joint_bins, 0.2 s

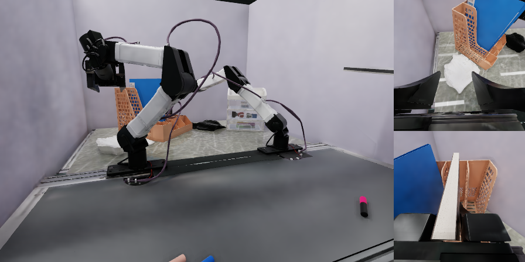R joints 34 138 119 17 -12 1, 560 125 238, 69 73 -2, 72 -69 -2, 12. L joints 48 43 52 -37 48 22, 230 392 282, 95 -6 -30, -7 -100 0, 86. Camera -677 316 307, 92 -31 -24, -32 -95 0

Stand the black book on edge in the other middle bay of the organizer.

127 135 117 147 127 132 0 128 128 128 128 128 128 254
